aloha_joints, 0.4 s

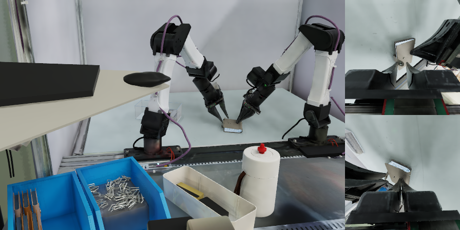R joints 29 89 36 -7 -24 55, 219 -78 30, 20 57 -79, -27 -75 -61, 0. L joints -41 106 63 -22 25 -32, 225 -13 49, 1 -58 -81, -26 -79 56, 23. Camera -1033 393 534, 93 -14 -35, -15 -99 0
[-0.722, 1.842, 1.100, -0.388, 0.443, -0.565, 0.27, 0.500, 1.554, 0.628, -0.131, -0.425, 0.956, 0.00]

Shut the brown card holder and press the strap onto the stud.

[-0.749, 1.859, 1.160, -0.446, 0.390, -0.577, 0.26, 0.500, 1.574, 0.618, -0.141, -0.403, 0.943, 0.00]
